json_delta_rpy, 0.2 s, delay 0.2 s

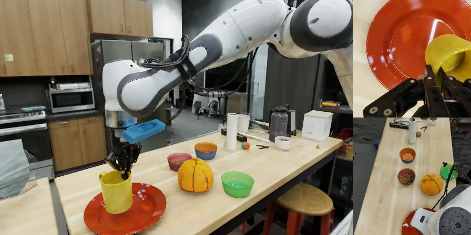R 513 433 136, 1 0 -100, -35 94 -1, 10. Camera -49 645 463, 78 -57 -24, -59 -81 -2

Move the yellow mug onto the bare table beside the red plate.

{"arm": {"position": {"x": -2.4, "y": -2.0, "z": 0.1}, "rotation": {"roll": 0.1, "pitch": 0.0, "yaw": -0.5}, "grip": 0.00}}
